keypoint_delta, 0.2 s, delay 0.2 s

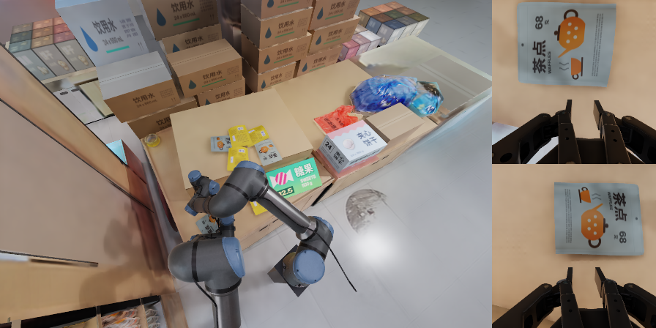R -265 1302 450, 13 96 -25, -80 -5 -60, 33. L -140 1302 297, -13 99 6, 76 6 65, 32. Camera 1376, 0 86 51, 100 0 0

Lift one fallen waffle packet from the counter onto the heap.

R504525501494501499501501505 L503527499494500500500500507
